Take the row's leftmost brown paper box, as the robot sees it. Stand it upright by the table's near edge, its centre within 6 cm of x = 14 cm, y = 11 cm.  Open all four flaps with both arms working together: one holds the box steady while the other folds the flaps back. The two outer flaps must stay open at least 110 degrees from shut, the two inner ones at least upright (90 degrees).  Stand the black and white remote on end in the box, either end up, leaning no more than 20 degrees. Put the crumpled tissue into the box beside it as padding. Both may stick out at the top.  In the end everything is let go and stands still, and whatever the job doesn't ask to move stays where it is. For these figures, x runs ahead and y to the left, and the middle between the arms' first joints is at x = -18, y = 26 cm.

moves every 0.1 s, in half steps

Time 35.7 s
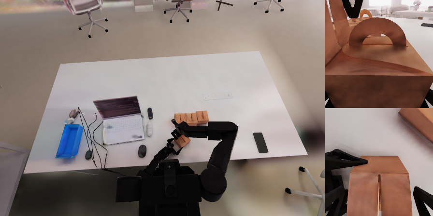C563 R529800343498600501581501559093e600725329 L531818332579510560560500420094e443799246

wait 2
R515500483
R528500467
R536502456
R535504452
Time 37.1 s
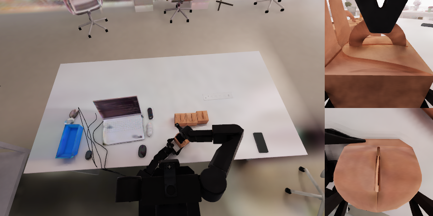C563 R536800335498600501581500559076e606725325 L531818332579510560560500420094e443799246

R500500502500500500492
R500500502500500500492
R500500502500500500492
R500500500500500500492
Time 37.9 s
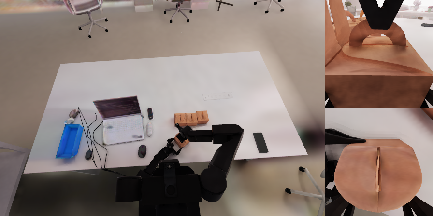C563 R536800335498600501581500559058e606725325 L531818332579510560560500420094e443799246

hold
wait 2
R483500521
R468500542
R457502560
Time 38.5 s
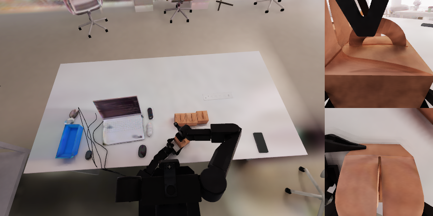C563 R534801337499600500580500560058e603726326 L531818332579510560560500420094e443799246

R454500564
R465506560
R471512554e459496522
R475522547e463500518
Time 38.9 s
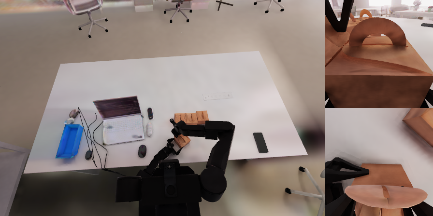C563 R526805347498600500580502560058e595727331 L531818332579510560560500420094e443799246

R477524547
R488516527
R499506512
R515484485508502504530
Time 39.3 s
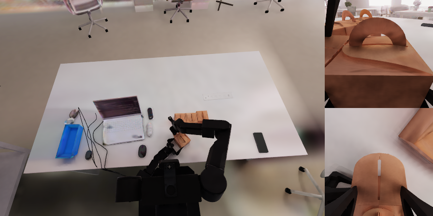C563 R523806352498600503581500558063e592728332 L531818332579510560560500420094e443799246

R528468465515502511530
R535474444517496513519
R529490444513496513500
R517500447509496513500
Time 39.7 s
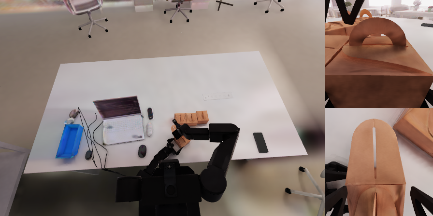C563 R529803346491598515582499558085e602728327 L531818332579510560560500420094e443799246

R510500466504496506500
R514502473502498504500
R511502481508498506500
R518506473506498504500
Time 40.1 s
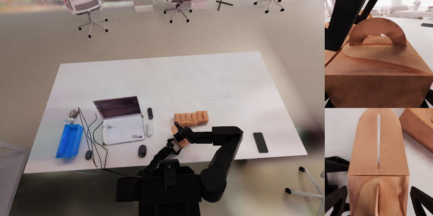C563 R531803342485597521581500559085e607730323 L531818332579510560560500420094e443799246

R515506475502500502500
R509504478504500504500
R509504482504498504500
R513506479502498502500
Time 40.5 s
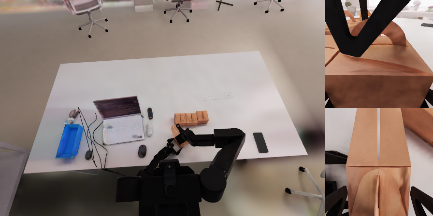C563 R533804339483595524581500559085e610731320 L531818332579510560560500420094e443799246

R511502485504500502500
R505502484
R505502488
R502500494
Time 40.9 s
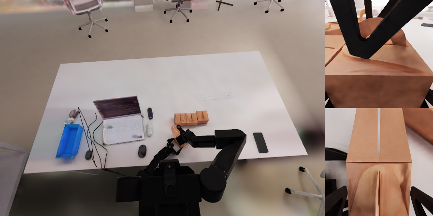C563 R534804338482595525581500559085e611732319 L531818332579510560560500420094e443799246

R502500494
R502500494
R502500494
R504502496
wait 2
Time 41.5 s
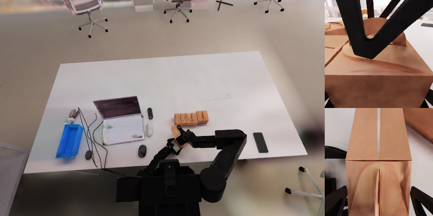C563 R534804337482595525581500559085e611732319 L531818332579510560560500420094e443799246

hold
hold
R500508500
R500516498
R502522498
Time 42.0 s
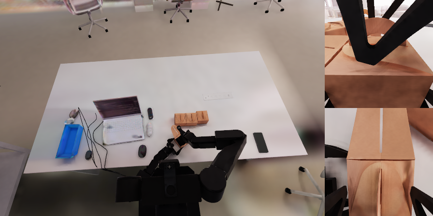C563 R534806336481595525581501559085e611732319 L531818332579510560560500420094e443799246

R504524500
R504516506
R502508506
R500502508500500500495
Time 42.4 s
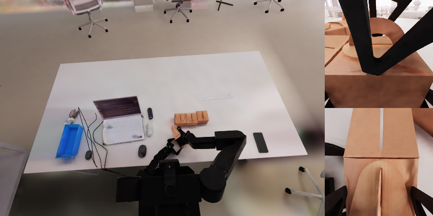C563 R534808336481595525581501559085e611734318 L531818332579510560560500420094e443799246

R500502508500500500495
R500502508500502500495
R500502506500502500492
R500502506500500500495
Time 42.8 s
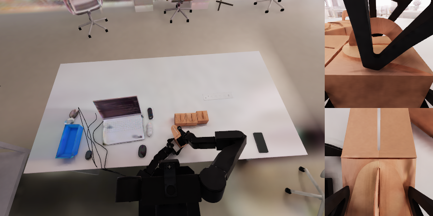C563 R535808336481595525581500559077e612733318 L531818332579510560560500420094e443799246

R498502506500500500492
R498502504500500500492
R498502504500500500492
R498502504500502498492
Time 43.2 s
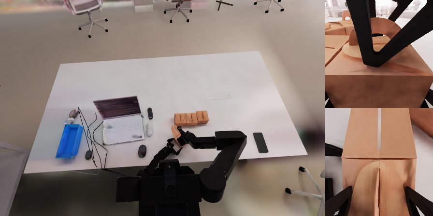C563 R535808336481595525581500559070e612733318 L531818332579510560560500420094e443799246

R500502504500502498495
R498502504500500500495
R500484500500500500506
R504466498
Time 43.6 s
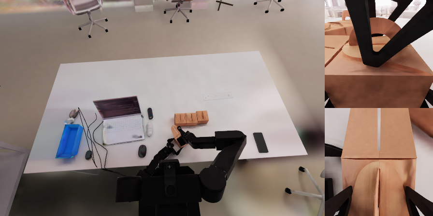C563 R535807336482595525581500559070e612733318 L531818332580510560560500420094e443799246

R507456490
R507452484
R513456477
R518460473
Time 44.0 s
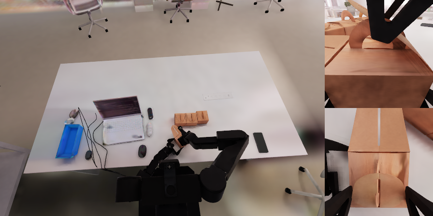C563 R536801334482595525581500558070e614730317 L531818332580510560560500420094e443799246

R520466467
R522474465
R524482461
R526490459
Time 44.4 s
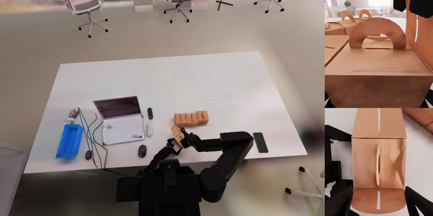C563 R540797329481595526581500559070e618728314 L531818332580510560560500420094e443799246

R518494471 L498502502
R509494486
R502494494500500500524
R502494494500500500524
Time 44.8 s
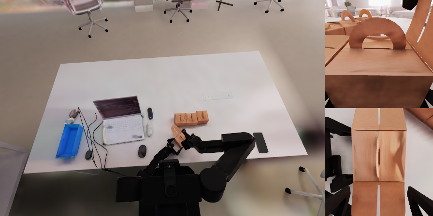C563 R542797327482595525581500559083e620727313 L531818332580510560560500420094e443799246

R502494494500498500516
R500494496 L496502502
R504496498 L496500502
R502496500 L498500502
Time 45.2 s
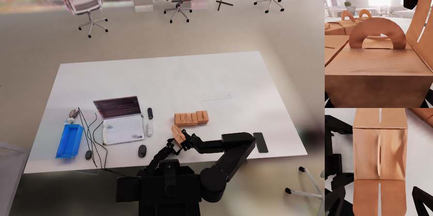C563 R542797326481595525581500559090e619727313 L531818332580510560560500420094e443799246

hold
R489498515492500494500 L498500504
R480500529481500487500
R465496554483500485500
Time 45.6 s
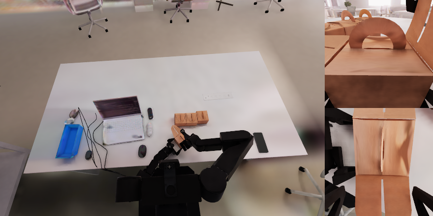C563 R542798325487598514580502560090e617726316 L531818332580510560560500420094e443799246

R464494566485502485500
R477494549492502492495
R490494536504504498495
R497496514504502500495
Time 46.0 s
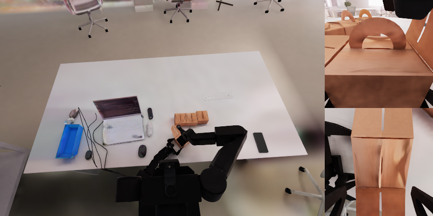C563 R537798331494600507580501560087e610724323 L531818332580510560560500420094e443799246

R497496510502502502492
R497496510502502502495
R497496510502502500492
R500498508500502500492
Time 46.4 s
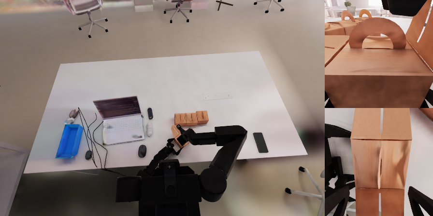C563 R537797332494600508580500559077e610724323 L531818332580510560560500420094e443799246

R498498506500500500492
R498498506502500500492
R498498502500500500492
R500498500500500500492
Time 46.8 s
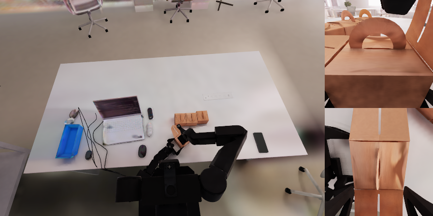C563 R537797333494599508581500559065e610724323 L531818332580510560560500420094e443799246

R500498502500500500492
R500500500500500500493
hold
L496502502
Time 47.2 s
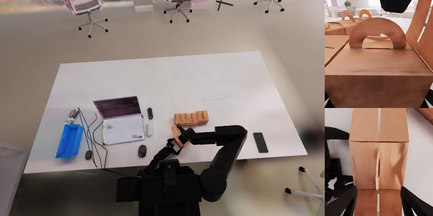C563 R537797333494599508581500559058e610724322 L531818332580510560560500420094e443799246

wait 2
R513506479
R528512457
R537520442496492500500
R538534430492486498500
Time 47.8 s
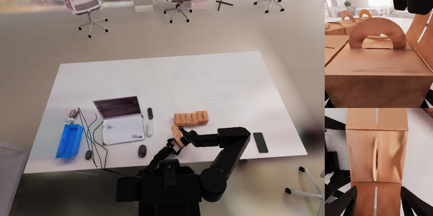C563 R542798329493599510580500560058e614723319 L531818332580510560560500420094e443799246

R531538440492480496500
R527540443490476493500
R518518469494472496500
R505496488494466496500
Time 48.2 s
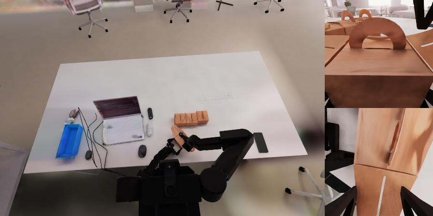C563 R544803320493600503566502575058e616723317 L531818332580510560560500420094e443799246

R501482510500468496500
R499478522504468498500
R499484514500466496500
R499486516500468496500
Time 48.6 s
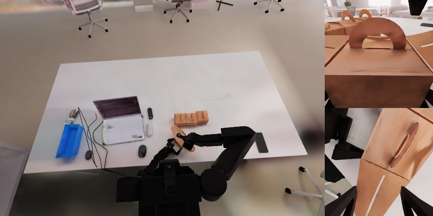C563 R543798322493600501545502590058e616716319 L531818332580510560560500420094e443799246

R499490520502468496526
R497494518502466496526
R493498518500466498517e489490509
R493500520502466498500e489494509
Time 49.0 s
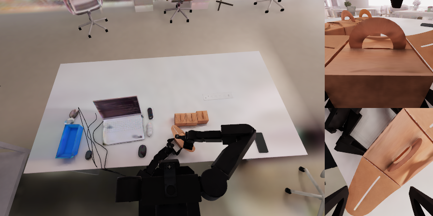C563 R542796324494600499523502597082e615712320 L531818332580510560560500420094e443799246

R491502522502468498500
R487500521502466498500
R489502525504466498500
R493506524502468498500
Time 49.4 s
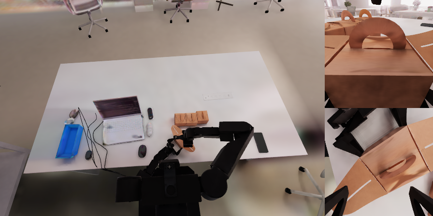C563 R539796328493600499494501600082e611710323 L531818332580510560560500420094e443799246

R495508520500468498500
R493508522502466498500e479500515
R493508522502466498500e479502515
R489508519500468500500
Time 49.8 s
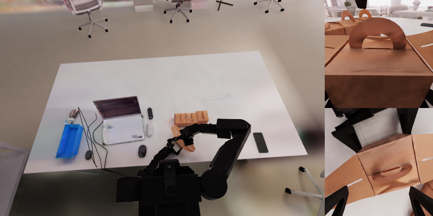C563 R538797331494600497469501595082e607709326 L531818332580510560560500420094e443799246

R491506516502482498500
R493504516502484498500
R493502512500476500500
R493502516502480498500
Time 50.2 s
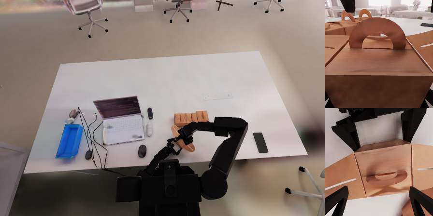C563 R537797333495600496455501589082e603708328 L531818332580510560560500420094e443799246

R493504516502478498500 L496502502
R491506514502474498500
R491504516502480498500e483506509
R495502510502490500500e492506504
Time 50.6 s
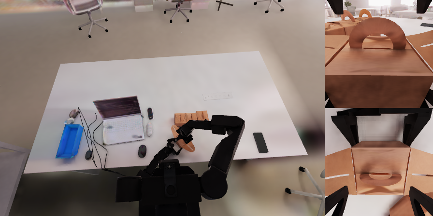C563 R536798335496600496442501581082e600708330 L531818332580510560560500420094e443799246

R496502506
R500504498
R502504496
R502504496
R502506496
R502504498
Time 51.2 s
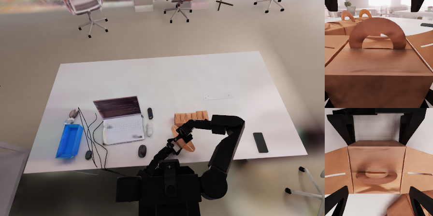C563 R535797336495600497441499581082e600708330 L531818332580510560560500420094e443799246

hold
hold
R502530498500500498500
R502556496500500496500
R500556492
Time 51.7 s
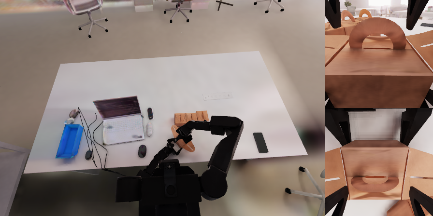C563 R535803336496600498441499581082e599711331 L531818332580510560560500420094e443799246

R500540494
R502518502
R502510498
R500506496500498498495
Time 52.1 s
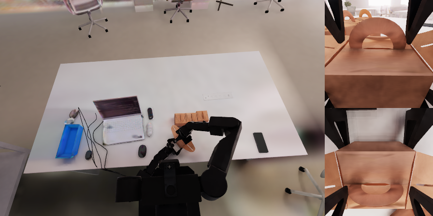C563 R535806336496600498442499581082e598714331 L531818332580510560560500420094e443799246

R500506496500498498495
R498506496498498500495
R498504494498500500492
R500504498500500498495
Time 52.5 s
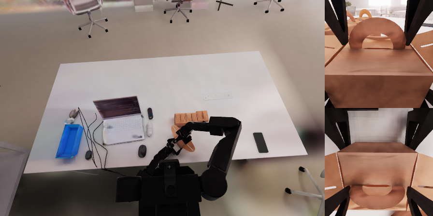C563 R536807336497600498441500581074e598714331 L531818332580510560560500420094e443799246

R498502500500500500492
R498502500500500500492
R498502502500500500492
R498502502500500500492
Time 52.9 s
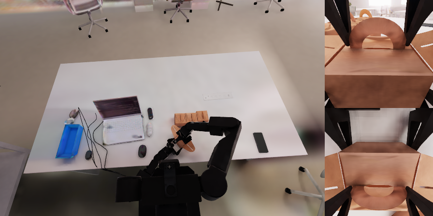C563 R536807336497600498441500581070e598714331 L531818332580510560560500420094e443799246

R498502502500502500495
R498502502500502500495
R502484504491500516506
R506468508480500529500
